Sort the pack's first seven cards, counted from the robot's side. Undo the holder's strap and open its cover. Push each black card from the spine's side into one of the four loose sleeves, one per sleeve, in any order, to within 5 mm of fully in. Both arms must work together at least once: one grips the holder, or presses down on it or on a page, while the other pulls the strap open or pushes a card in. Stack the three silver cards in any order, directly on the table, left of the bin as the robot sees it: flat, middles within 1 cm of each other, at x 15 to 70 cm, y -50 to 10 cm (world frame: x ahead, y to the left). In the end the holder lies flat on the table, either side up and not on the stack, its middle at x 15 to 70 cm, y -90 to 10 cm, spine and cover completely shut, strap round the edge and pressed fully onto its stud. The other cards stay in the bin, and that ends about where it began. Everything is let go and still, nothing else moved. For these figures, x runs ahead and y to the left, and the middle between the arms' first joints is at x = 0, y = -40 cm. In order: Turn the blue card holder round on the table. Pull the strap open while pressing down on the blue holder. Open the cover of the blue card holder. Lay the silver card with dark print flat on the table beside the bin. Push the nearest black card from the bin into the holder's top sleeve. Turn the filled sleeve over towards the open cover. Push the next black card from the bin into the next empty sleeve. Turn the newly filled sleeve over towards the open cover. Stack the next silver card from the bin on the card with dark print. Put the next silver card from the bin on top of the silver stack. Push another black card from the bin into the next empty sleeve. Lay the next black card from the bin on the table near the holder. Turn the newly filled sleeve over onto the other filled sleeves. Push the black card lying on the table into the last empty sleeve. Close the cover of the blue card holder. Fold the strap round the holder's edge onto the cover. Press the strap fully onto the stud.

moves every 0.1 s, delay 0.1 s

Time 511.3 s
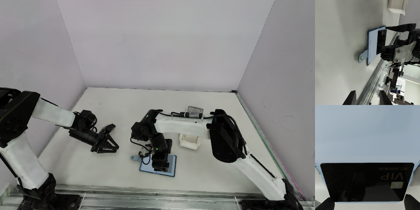C540 R513660341529596494518501598084 L457650350587548485547412492029

R492502500501499503500
R493502501501499503500
R493502501501499503490
R493501502501500503490
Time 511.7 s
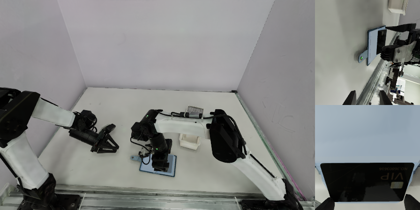C540 R513660341529596494518501598084 L457650350587548485547412492029

R493501502501500503504
R493501502501500503500
R493500502
R494500502501500503490
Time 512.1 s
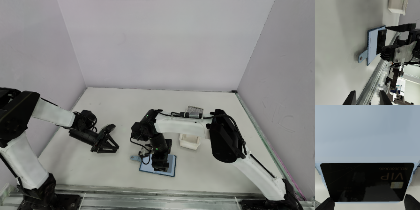C540 R512661342528596494518501598084 L457650350587548485547412492029

R494500502
R498500500500500501504
R502498498
R502498498
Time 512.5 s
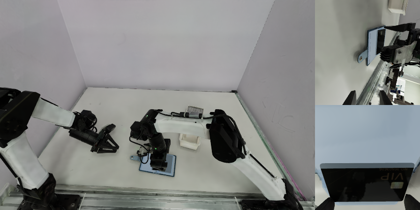C540 R511661342525597495519500598084 L457650350587548485547412492029

R502498499500500499490
R502498499
R502498499500500499504
R502499499
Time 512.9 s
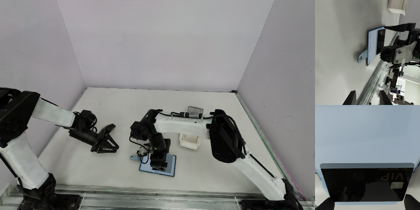C540 R511661342525597495519500598084 L457650350587548485547412492029

R502499499
R502499499500500499490
R501499499
R501499499500500499504
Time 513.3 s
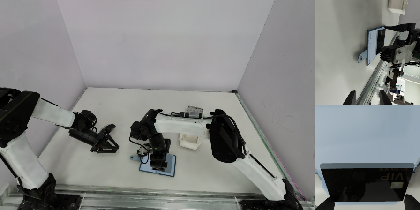C540 R511661342525597495519500598084 L457650350587548485547412492029

hold
R495501500500500503500
R489502501501500507490
R485503502501500509490
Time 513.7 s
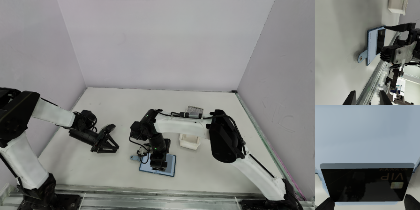C540 R510661342525597495519500598084 L457650350587548485547412492029

R482504503502500510504
R479505504502500511500
R476506504502499512500
R476505504502499512490
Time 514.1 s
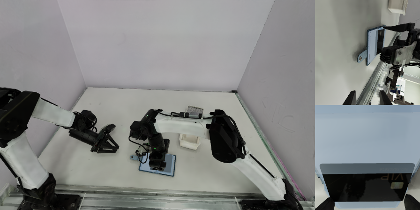C540 R507662343520598496519500598084 L457650350587548485547412492029

R480505503502499510490
R489503500502499514504
R496502497503499518500
R501500495503499523500 L515501498500500500505
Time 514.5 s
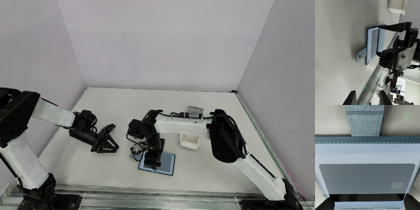C540 R502664344504600501519498598084 L457650350587548485547412493030

R499498498504499526490 L530501497500501500505
R497497499502498521490 L530501497
R496496499502498521504 L534502498
R496496499502497520500 L532502503503496500500
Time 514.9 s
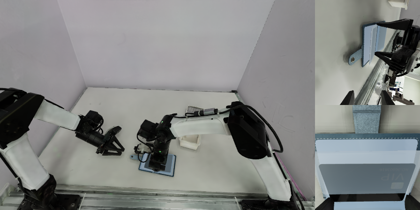C540 R502664344484599505520499598084 L466651347586547480547412493033

R498496499502497520500 L531503503503496500500
R498496499503497519490 L531502503504497499500
R499496498502497518490 L526501507504496499500
R499496498502497517504 L521503507503495499500
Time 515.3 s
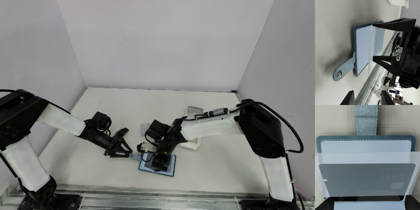C540 R502664344468594508520499598084 L475652346586547480547412492033

R500496498502497515500 L518504504502496500500
R500497498501497511500 L512504504502496500500
R500497498501497511490 L510503504503497500500
R501497498501497511490 L509504504503497500500
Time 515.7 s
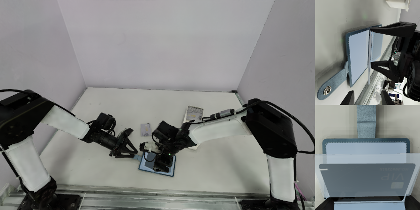C540 R502663344460591509520499598084 L478652346586548482547412493033

R502497498502498512504 L509505503503498500500
R502497497502498513500 L510506502502498500500
R503497497502498513500 L509506502502498499500
R503497497501498510490 L507504503503498499500
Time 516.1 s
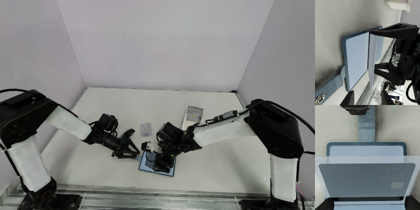C540 R501663344450586511520499598084 L481654346586548481548412494033

R503497497501498506490 L505502503503498499500
R504497497500498503504 L503501503503498499500
R505497497 L502501502503498499500
R505497497 L501501502503499500500
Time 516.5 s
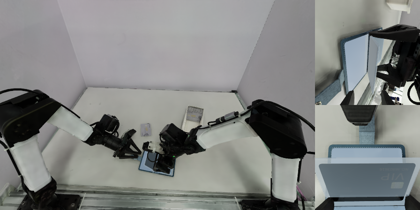C540 R501663344446584512520499598084 L482654346586548482547412494033

R505497497500498502490 L501502501503499500500
R505497497 L501501502
R505498497500498500504
R504498497
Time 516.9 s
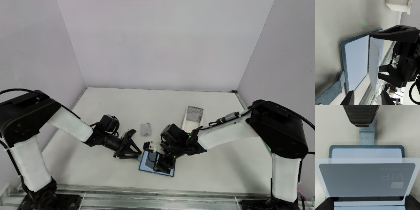C540 R502663343444582511519499598084 L482654346586548484547412492033

R503498499
R502498500499500499490
R502498500
R501499501500501500504
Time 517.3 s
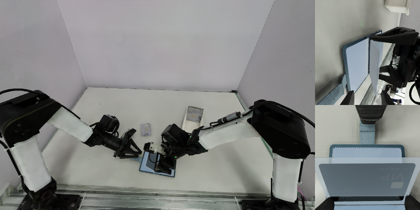C540 R502663343445583510517500598084 L482654347586548485547412492033

hold
R499499502
R499499502500501501490
R499499502
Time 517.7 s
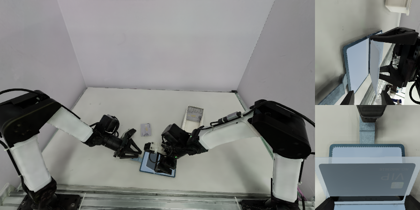C540 R502663343445583510517500598084 L482654347586548485547412492033

R499499501500501500504
R499499501
R499499501
R499499502500501501490
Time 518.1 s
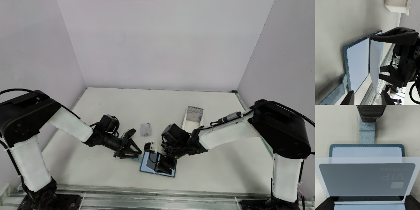C540 R502663343445583510517500598084 L482654347586548485547412492033

R499499501
R499499501500501500504
R499499501
R499499501
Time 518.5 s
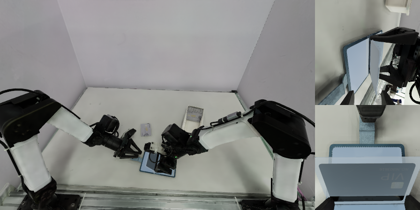C540 R502663343445583510518500598084 L482654347586548485547412492033

R499499501501500500490
R499499501 L508500497
R499499501501500500504 L516500494
R499499501 L523500494
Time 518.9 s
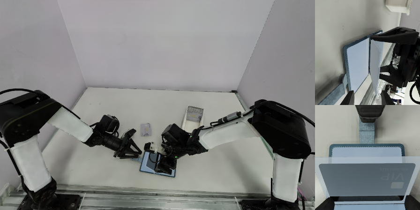C540 R502663343445583510518500598084 L484655344586549482548413493033

R499499501 L526499498
R499499501501500501490 L526499504502497498500
R499499501 L527498508504496497500
R499499501500500501504 L527497510505497497500
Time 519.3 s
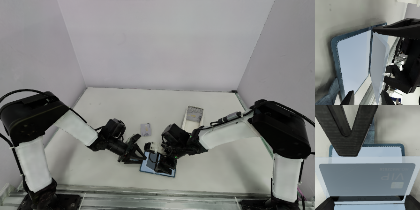C540 R503663343446584510518500598084 L488658341585550481550413495033

R498498501 L528497510505497496500
R495497501 L527497509506498497500
R493497500501499503490 L527498508506499497500
R490497500501498504490 L524498507506499498500
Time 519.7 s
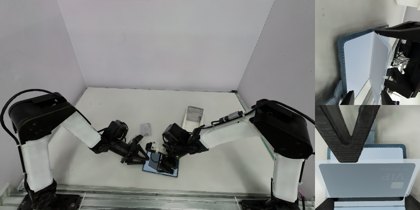C540 R506663343449585510520500598084 L491659342586548482548413497033

R500500500500500500504 L500500500500500500500
L500500500
L499499499
R499500499500500500490
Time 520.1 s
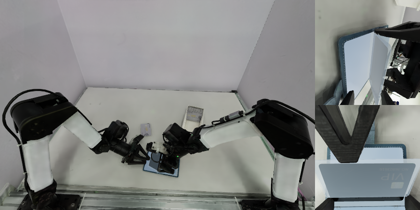C540 R506663343449586510520500598084 L491659342586548482548412497033

hold
R499500499500500500504
hold
hold
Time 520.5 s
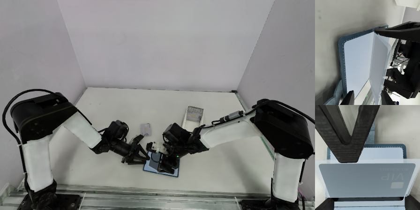C540 R506664343449586510520500598084 L491659342586548482548412497033

R499500500500500500490
hold
R499500500500500500504 L496497501503501501500
L493495502507502501500
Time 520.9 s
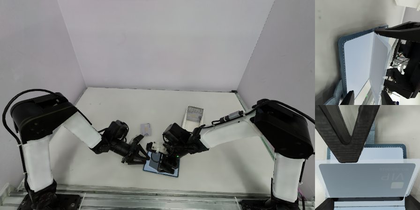C540 R506664343449586510520500598084 L491659342586548482548412497033

L494490505506502501500
R500500500500500500490 L496485506505502501500
L501483510504500500500
R500500500500500500504 L507481513505500499500
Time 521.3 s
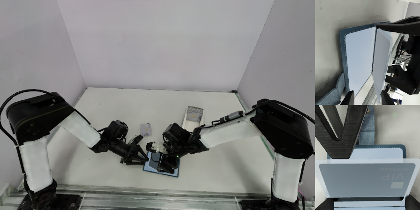C540 R506663343449585510520500598084 L489659340584551480551414495033

L514485514506500498500
L517489512506500497500
R500500500500500500490 L516492510506500497500
L516496507504500498500
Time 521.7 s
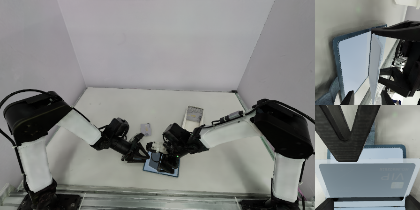C540 R506663343449585510520500598084 L492658342584551480551414494033

R500500500500500500504 L516497508504499498500
L517495510505499497500
L517494510505498496500
R500500500500500500490 L516494510505498496494
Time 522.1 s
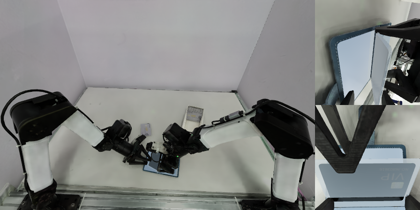C540 R506663343449585510520500598084 L493660341583552479552415494033

L516494510505498496494
R500500500500500500504 L514493511505499496500
L511493510504499497500
L509492510504498498500
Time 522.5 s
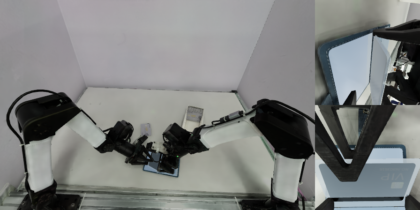C540 R506663343449585511520500598084 L495660341584551480551414493028

R500500500500500500490 L508492510504498498500
L508492510504498498500
R500500500500500500504 L508492510504499497500
L508492508504499497500
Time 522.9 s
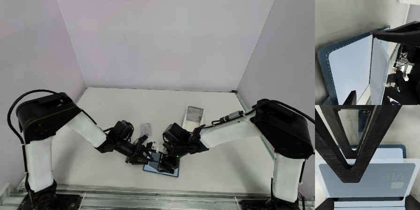C540 R506663343449585511520500598084 L496659343584551482550414493028

L506493506503500498500
R500500500500500500490 L504496503
L502498501
R500500500500500500504
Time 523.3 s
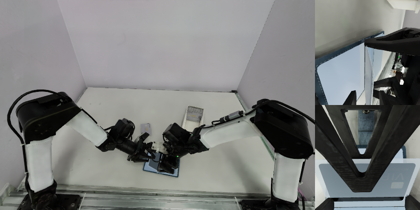C540 R506663343449585511520500598084 L498658344585550483549413491028

hold
hold
R500500500500500500490
hold
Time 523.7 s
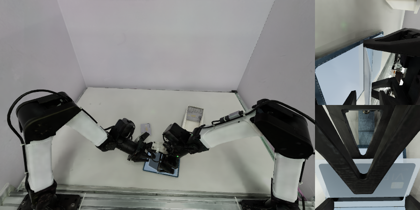C540 R506663343449585511520500598084 L498658344585550483549413491028

R500500500500500500504
hold
L500500499500500500492
R500500500500500500490 L501500499500500500492
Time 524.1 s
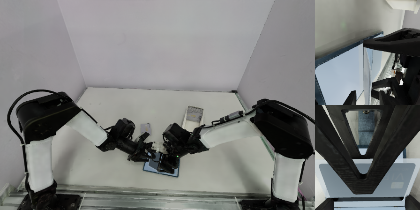C540 R506663343449585511520500598084 L498658344585550483549413491023

L501500499500500500484
R500500500500500500504 L500500499500500500489
L500500500500500500483
L500500501500499500489
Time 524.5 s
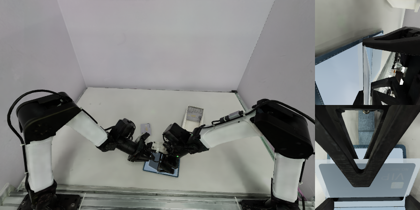C540 R506663343449585511520500598084 L498658343585550483549413490005

R500500500500500500490
hold
R500500500500500500504
hold
